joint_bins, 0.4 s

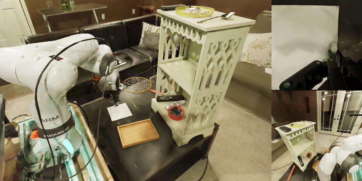R joints 40 95 10 -57 -23 150 68, 429 486 14, 0 -1 -100, 15 99 -1, 9. Camera 34 -506 908, 41 70 -58, 86 -52 -1

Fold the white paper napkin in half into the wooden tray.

124 71 118 47 133 154 131 0
